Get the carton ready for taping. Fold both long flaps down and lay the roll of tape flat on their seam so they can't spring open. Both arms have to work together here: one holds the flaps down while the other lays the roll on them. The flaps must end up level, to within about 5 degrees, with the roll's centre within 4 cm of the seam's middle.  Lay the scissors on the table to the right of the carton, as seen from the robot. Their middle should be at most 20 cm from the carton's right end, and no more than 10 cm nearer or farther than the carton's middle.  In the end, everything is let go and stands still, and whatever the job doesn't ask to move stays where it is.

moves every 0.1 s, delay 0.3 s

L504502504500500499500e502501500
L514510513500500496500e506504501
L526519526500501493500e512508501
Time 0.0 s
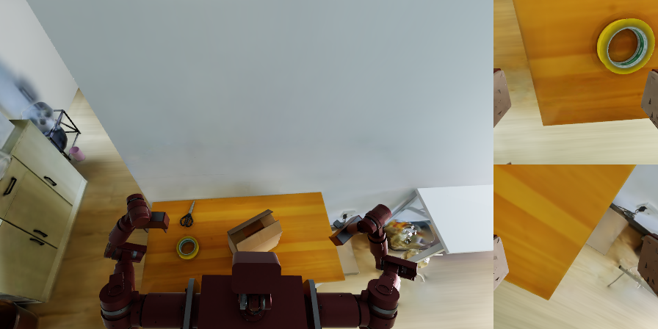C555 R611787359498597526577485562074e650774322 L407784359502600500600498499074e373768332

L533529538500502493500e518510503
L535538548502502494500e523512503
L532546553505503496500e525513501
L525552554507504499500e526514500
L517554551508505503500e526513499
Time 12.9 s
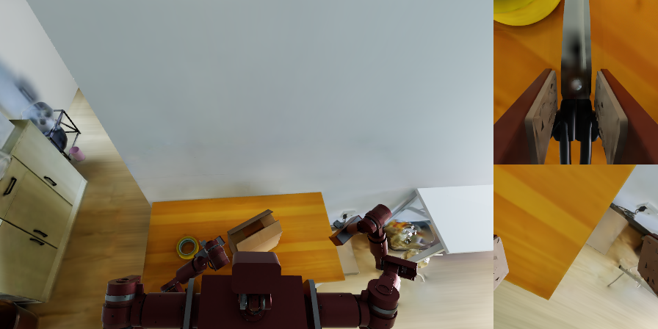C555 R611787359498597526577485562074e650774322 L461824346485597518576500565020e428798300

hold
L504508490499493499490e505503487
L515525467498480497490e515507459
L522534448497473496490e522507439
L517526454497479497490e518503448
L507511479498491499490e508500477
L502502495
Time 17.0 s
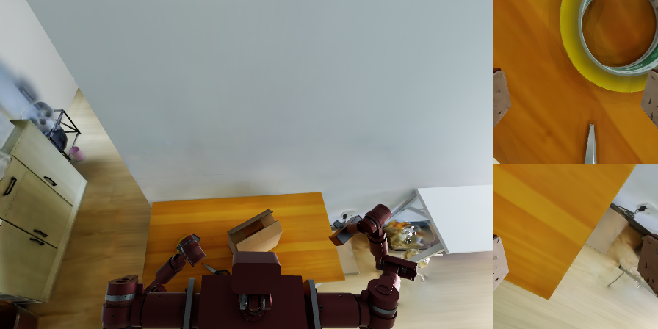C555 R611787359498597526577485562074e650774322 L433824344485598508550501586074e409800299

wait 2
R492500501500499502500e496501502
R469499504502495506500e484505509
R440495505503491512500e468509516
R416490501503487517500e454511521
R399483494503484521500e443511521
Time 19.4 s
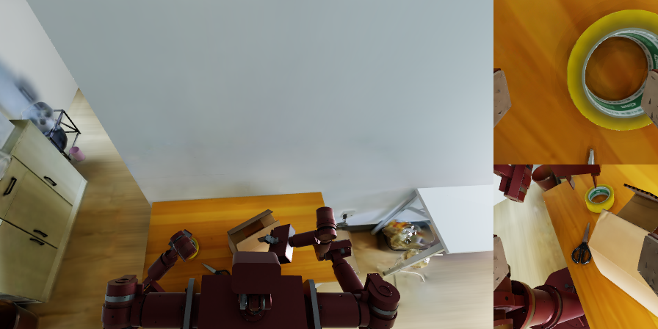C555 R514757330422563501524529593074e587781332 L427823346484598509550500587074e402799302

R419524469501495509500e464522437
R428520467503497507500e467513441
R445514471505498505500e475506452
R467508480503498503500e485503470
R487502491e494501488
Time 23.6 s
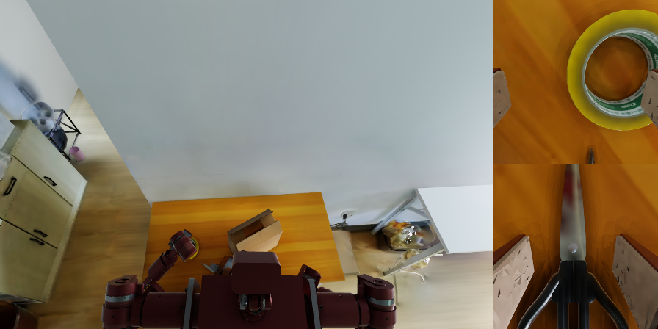C555 R469838328460588524550499587044e565795294 L427823346484598509550500587074e402799302

R500503500
R500502500
R500502500
R500502500
R500503500e498501494
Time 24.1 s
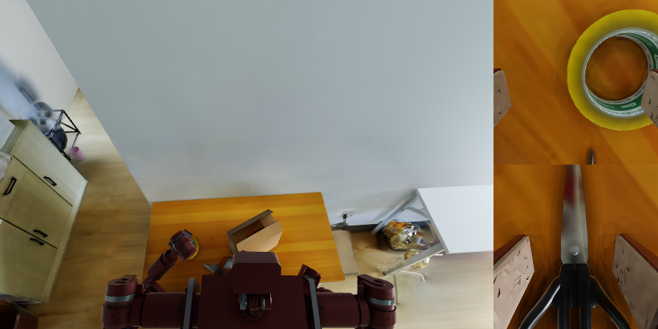C555 R469839328460588524550499587044e565795294 L427823346484598509550500587074e402799302

R500503500e498501493
hold
hold
hold
hold
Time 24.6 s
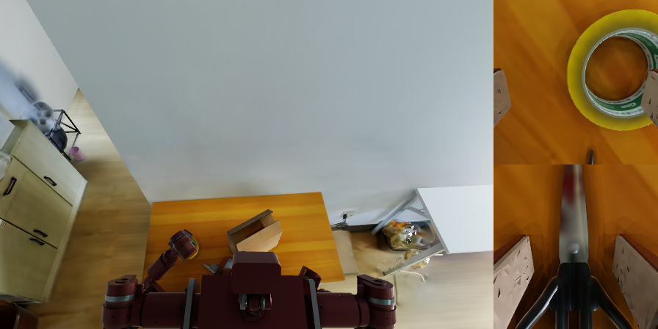C555 R469841328460588524550499587044e565795292 L427823346484598509550500587074e402799302

R500500500500500500460
R500500500500500500460
R500500500500500500480
R500500500500500500480
R500500500500500500480
R499491501
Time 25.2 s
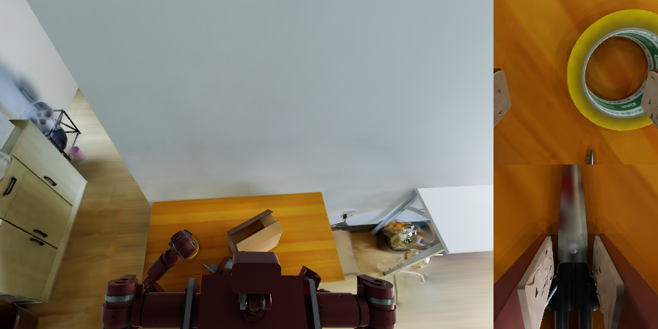C555 R469841328460588524550499587021e565795292 L427823346484598509550500587074e402799302

R499483502
R498476509502501502490
R496472516503503504490
R496477515503503503490
R497483512503502503490
R498492506
R499498502e501499506
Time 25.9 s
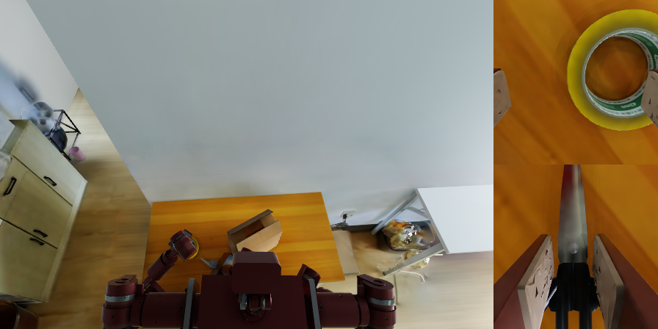C555 R468831332458587527552498586021e564794294 L427823346484598509550500587074e402799302

R500500500e501499506
hold
hold
hold
hold
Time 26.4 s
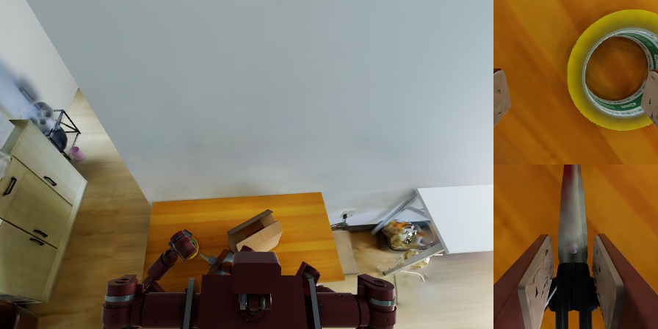C555 R467827334456585530553498585021e563793297 L427823346484598509550500587074e402799302

R499498499e500499502
R497494497497500502490e500498506
R493488493492500505490e500496511
R490482490489499506490e500494516
R489475487488499507490e499492520
R489468483485498509490e500490523
R490463480484497509490e500489524
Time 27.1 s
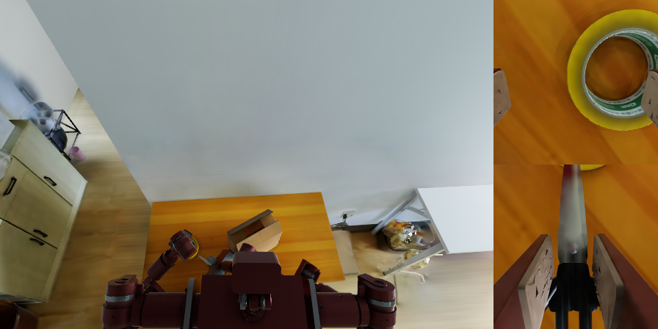C555 R465824332452585523553507585021e563792300 L427823346484598509550500587074e402799302

R492458477483496508490e499487525
R495454474483494508490e499485526
R498452474484493507490e500484525
R502453473485492506490e499484523
R506454474487492505490e500484521
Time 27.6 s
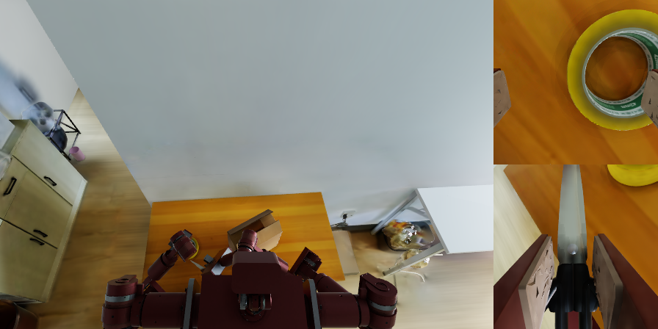C555 R460805321439579495545540580020e563786312 L427823346484598509550500587074e402799302

R508459477489493503490e500485518
R508467481491494502490e500488514
R508475485493495502490e500491511
R505486491496497501490e501495506
R502495497e500498503
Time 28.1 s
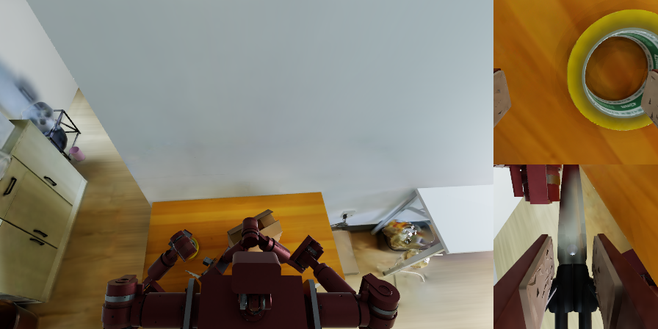C555 R462781308435569468531563572020e563778323 L427823346484598509550500587074e402799302

hold
hold
hold
hold
R503498504e502500501
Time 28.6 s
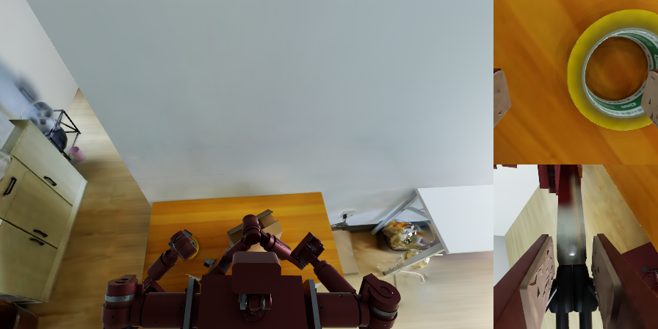C555 R464776304435566462527566570020e563776326 L427823346484598509550500587074e402799302

R511493515501501502490e507501504
R522487530502502503490e514503507
R535483544504503504490e521504509
R548481554506504505490e527505511
R559480561507506505490e533505512
R570480563509508505490e537504512
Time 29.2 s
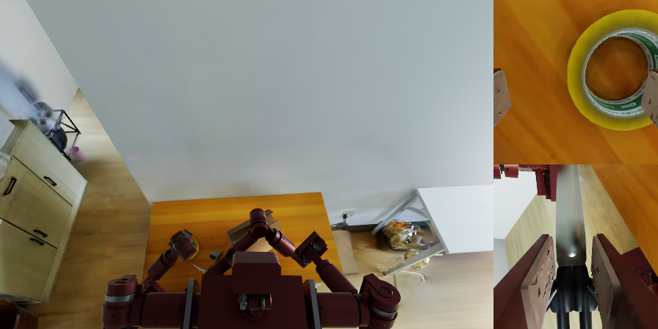C555 R471772314433565465526566571019e568777328 L427823346484598509550500587074e402799302

R580482562510509504490e540503511
R588487558512510502490e543502510
R592488550513511500490e544501508
R590491539512511499490e542499506
R586494530512511497490e541499503
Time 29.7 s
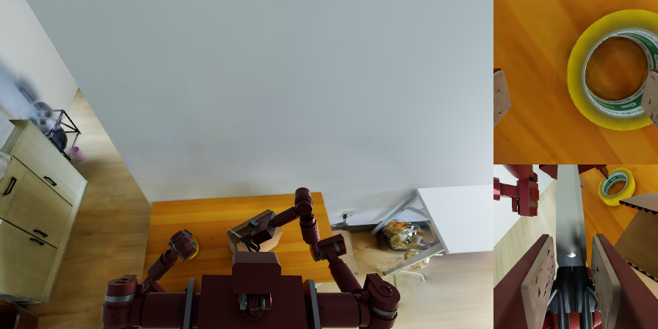C555 R507761345424563484530555578019e586778334 L427823346484598509550500587074e402799302

R577496522511510496490e537498502
R564497514509509497490e531498500
R548498508506507497490e523498499
R528499504503504498490e513498500
R510500501e505499500
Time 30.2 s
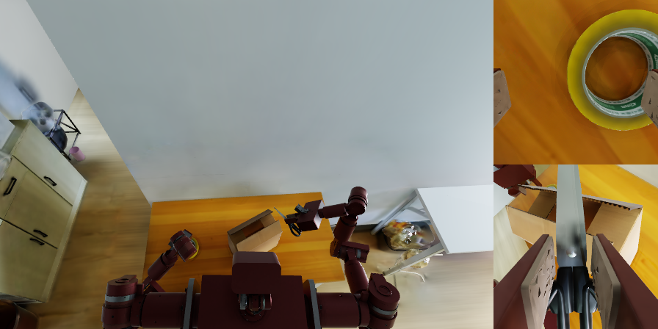C555 R552756362426566513546536581019e606778337 L427823346484598509550500587074e402799302

hold
hold
hold
hold
R498506504500501500490e501504496
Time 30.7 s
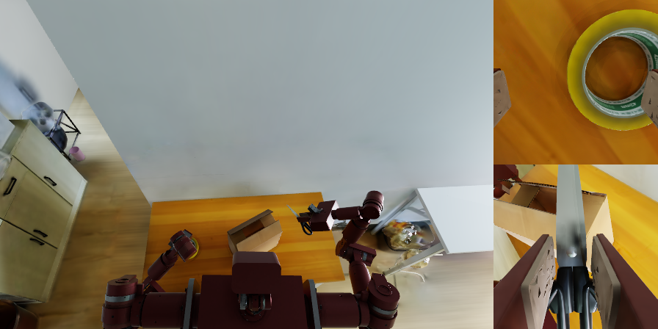C555 R562756364428567519551532580019e612778335 L427823346484598509550500587074e402799302

R494524513499504499490e503516484
R493550522498508496490e505530468
R495576525498511492490e507538452
R502597522499511488490e509540440
R511612510500508483490e510537432
R518612497502504480490e509529431
R521601484502501479490e509521436
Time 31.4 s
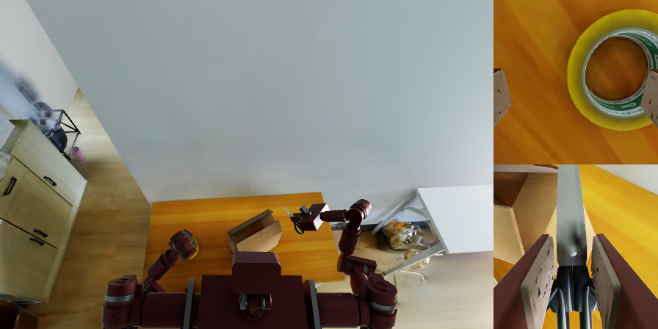C555 R560781374437572528563527573019e614790320 L427823346484598509550500587074e402799302

R518577479502498483490e507512449
R512546484501497489490e504506468
R505518492500499496490e502502488
R501503499
hold
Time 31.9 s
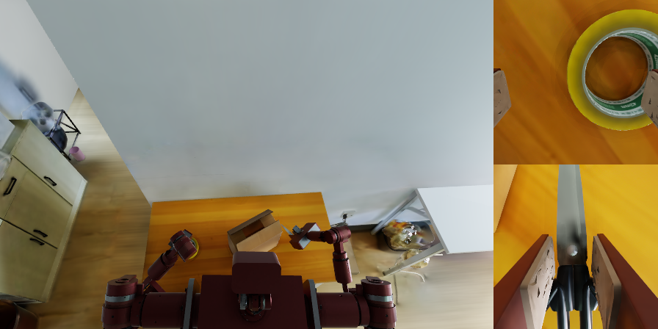C555 R568831370465588533570502571020e619803290 L427823346484598509550500587074e402799302

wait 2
R500505499
R500510500
R500511500
R500510499
R500509499
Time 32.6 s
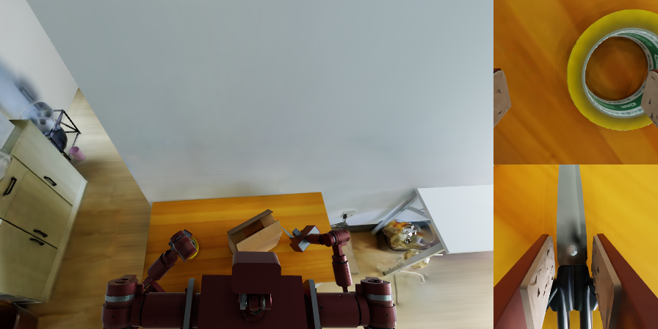C555 R569834369466588533570500571020e619803287 L427823346484598509550500587074e402799302

R500508500
R500506500
R500505500
R500503500500500499521
R500501500500500499522
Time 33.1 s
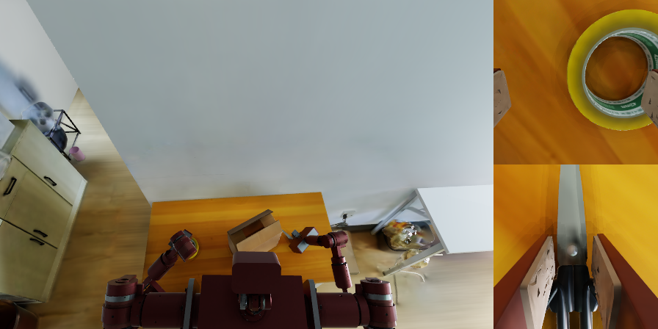C555 R569839369466588533570500571020e619804284 L427823346484598509550500587074e402799302

R500500500500500500510
hold
hold
hold
R500487500500500500505
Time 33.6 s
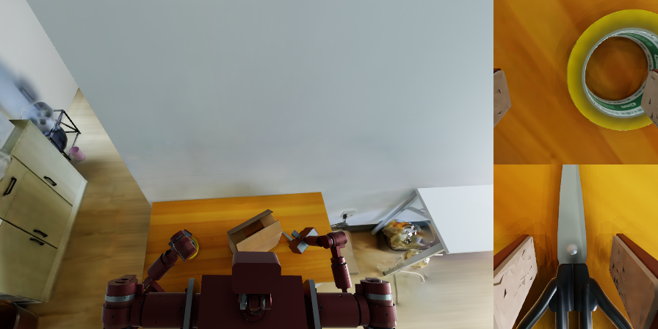C555 R569840369467588533570500571040e619804285 L427823346484598509550500587074e402799302

R500474500500499500505
R499467501501492504507
R499467500501486507506
R499466500501485508507
R500465500501485508506
R500466500501485508507
R500466501501485508506
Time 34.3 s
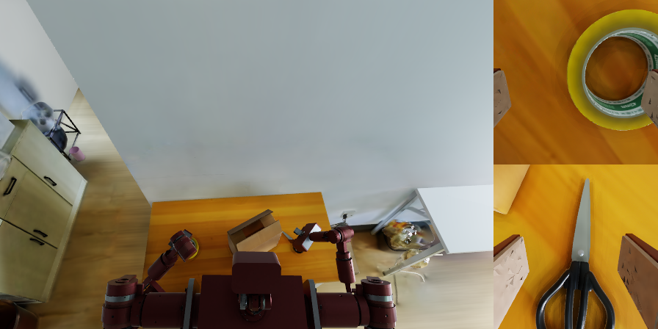C555 R568826368457586528559504581052e622802291 L427823346484598509550500587074e402799302

R500465501501485508507
R499466500501485508506
R497466501501485508507
R494465502501485508506
R490466503501484508500
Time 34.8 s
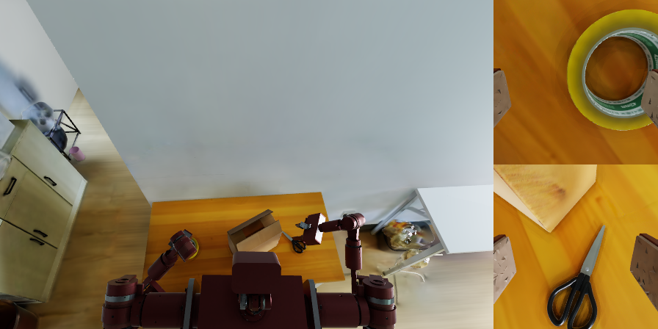C555 R568808368438577513532510594066e626797304 L427823346484598509550500587074e402799302

R488468505502484508500
R484469506502485508500
R482471506501485508500
R479472506501484508500
R479473507501485508500
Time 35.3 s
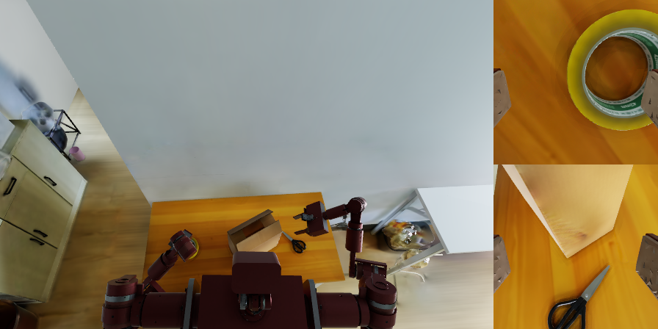C555 R564791369426567495502510599072e624789320 L427823346484598509550500587074e402799302

R479474507501485508500
R479474506501484507500
R479473506501484507500
R479473507501485508500
R483479506501488506500
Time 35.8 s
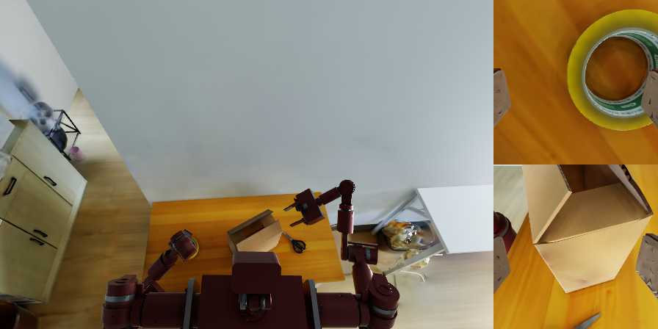C555 R553776373422556473471506596072e615779335 L427823346484598509550500587074e402799302

R486482504501490505500
R493490502500495503500
R499498501
hold
hold
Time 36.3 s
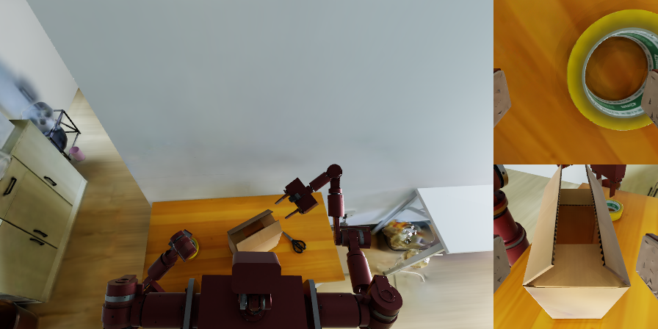C555 R545765375424548456450500586072e607767346 L427823346484598509550500587074e402799302

hold
R495503497 L500504501501501500483
R491506494 L500508501501501500483
R489507493 L499509500500500500494
R489506494500499500500 L499509500
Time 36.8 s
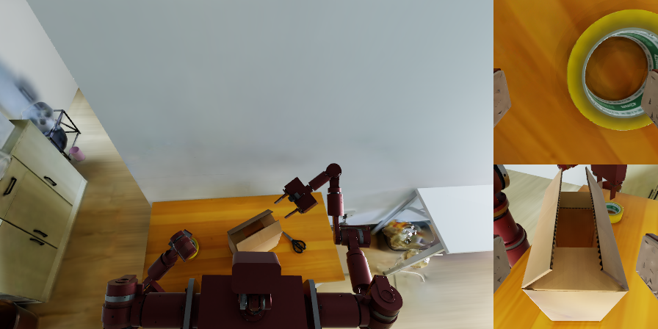C555 R544765375424547455449500586072e606766346 L427823346485598509550500587069e402799301

R491505495 L499508500
R493509496 L500509500500500500488
R495512497 L500510500500500500488
R495513497 L499511500
R495512497 L500510500
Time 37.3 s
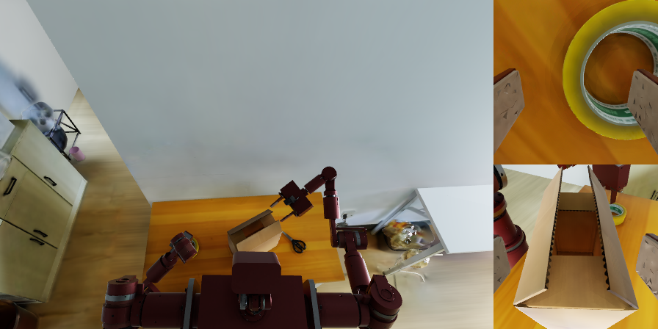C555 R539768373424547455449500586072e604769344 L428827347485598510550499586054e400799298

R496512497 L500509500e503503491
R497510498 L500508500e504503491
R497509498e492504496 L500508500
R497508498e492503496 L500507500
R497507498 L500506500
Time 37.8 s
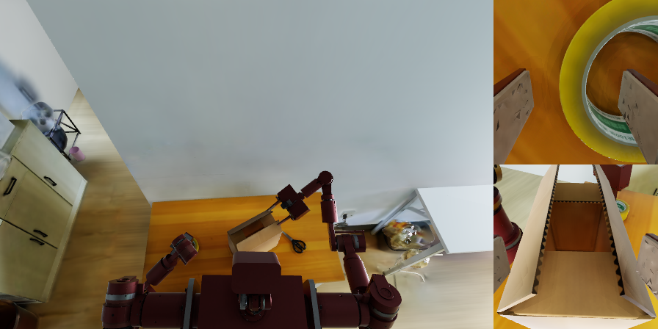C555 R537774371424547455449500586072e603773342 L427832347485598510551499586047e399800295

R498504500 L500503500
R499504500500499500478 L500503500
R500506500500499500478 L500504500
R500506500500500500493 L500504500
R500505500 L500503500e504502494
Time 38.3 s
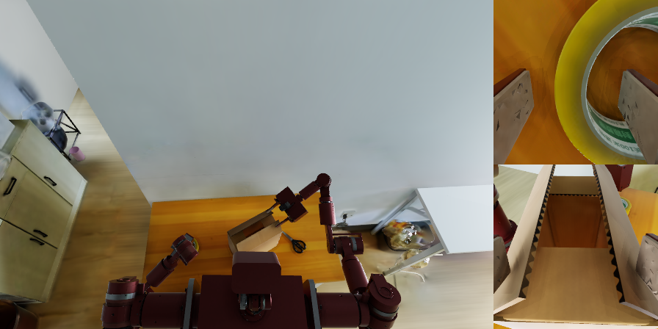C555 R536778370424547455448500586065e601775340 L428835347485598510550499586047e399801293

R500505500 L500503500e505502494
R500504500 L500503500
R500504500 L500503500
R500504500 L500502500
R500504500 L500502500
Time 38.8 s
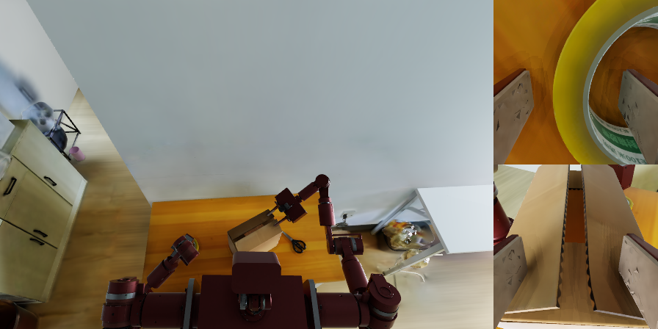C555 R535780370425547454448499585052e601775340 L427837347485598510551499586047e400801292

R500503500 L500502500
R500502500e495501498 L500502500
R500503500e494501498
R500503499 L500501500e504502495
R500502499 L500502500e505502495
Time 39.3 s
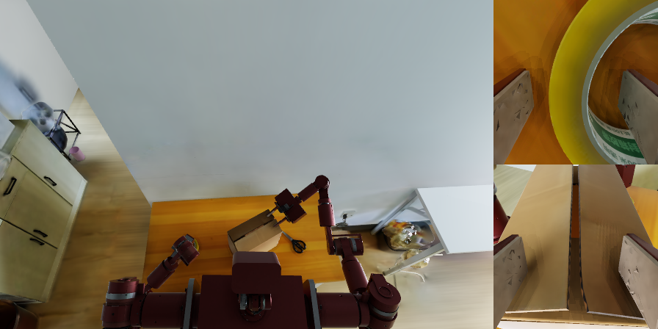C555 R535782370425547454448500585051e601776339 L428838347485598510550499586047e400801291

R500502500 L500502499
R500502500 L500501500
R500503500 L500501500
R500503500 L500502500
R500502500
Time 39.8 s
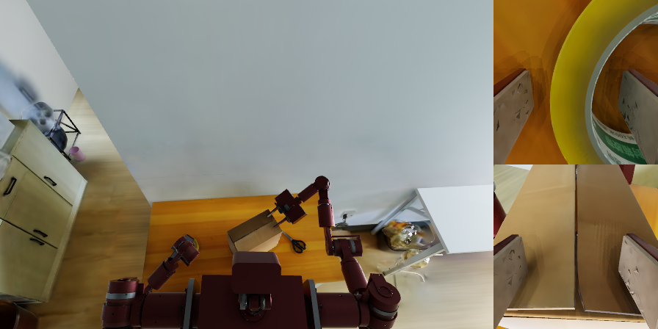C555 R536783370425547454448500585051e600776338 L427839347485598510550499586047e401802290

R500502500 L500502500
hold
hold
hold
hold
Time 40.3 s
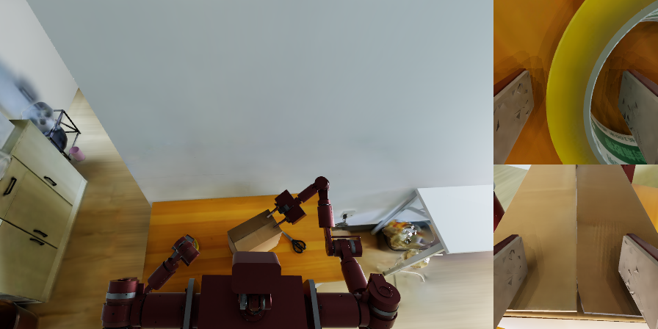C555 R535784370425547454448499585051e600777338 L428840347485598510550499586047e401802289

L500500500500500500460
L500500500500500500460
L500500500500500500480
L500500500500500500482
L500500500500500500482
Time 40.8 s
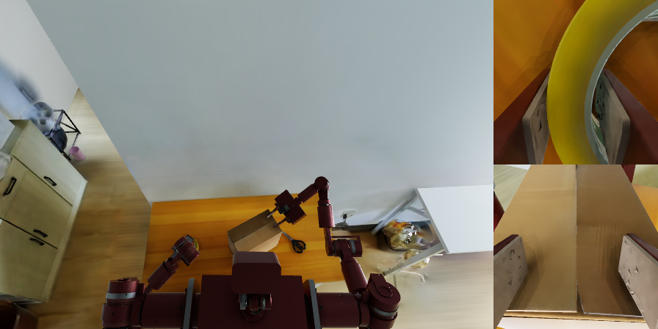C555 R535784370425547454448499585051e600777338 L428840347485598510551499586020e401802289

L500500500500500500482
L502489500500502500490
L504479501500504500490
L514473503500505500490
L524470504500507499490
L524476505501506499490
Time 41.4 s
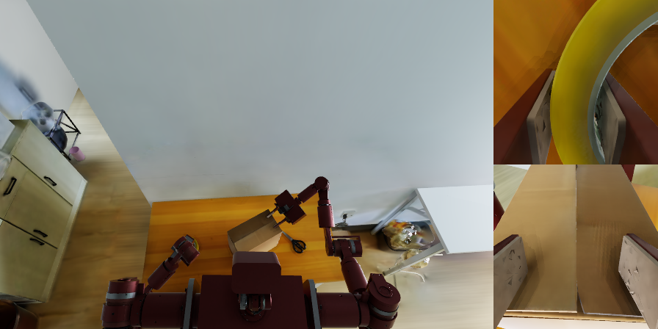C555 R535784370425547454448499585051e600777338 L427837346485598509552500586019e402802291

L521483504501504500490
L511492502
L503497501
hold
hold
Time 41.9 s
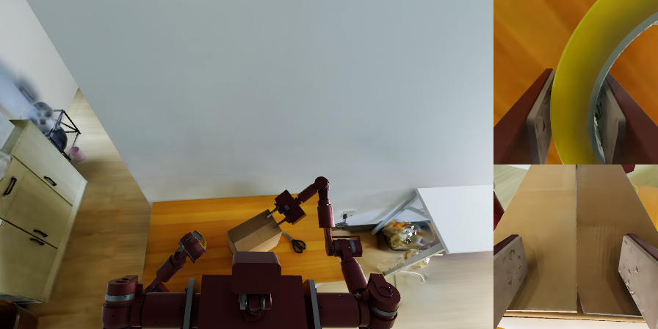C555 R535784370425547454448499585051e600777338 L438826348487598512560499580019e410800300

hold
L503498504500501499490e501498505
L513492513500503498490e504494518
L524482524500506497490e508486535
L533472533501509497490e512478549
L539462537501511497490e514468557
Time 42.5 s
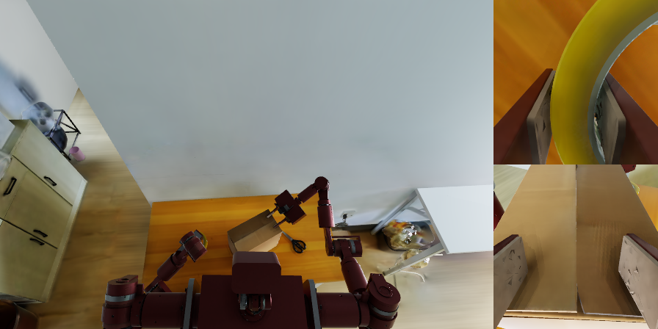C555 R535784370425547454448499585051e600777338 L439824350487599512561498579019e412798303

L540455535500512497490e516460559
L538448533500511498490e516453557
L535446526500511499490e516448552
L529447519501510501490e515448543
L522454513501508502490e513453533
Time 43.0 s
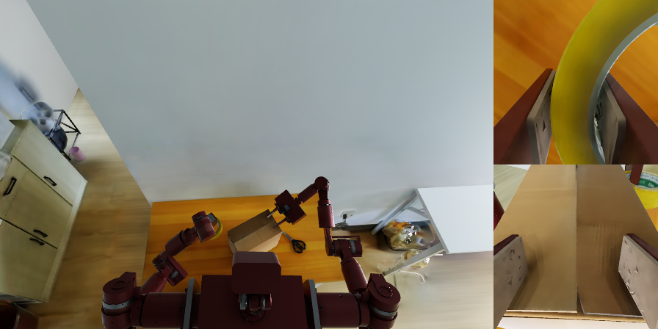C555 R535784370425547454448499585051e600777338 L458807366495599512574495567019e418784328

L517464508500506501490e509462523
L509478503e505477513
L503491501e502491505
hold
hold
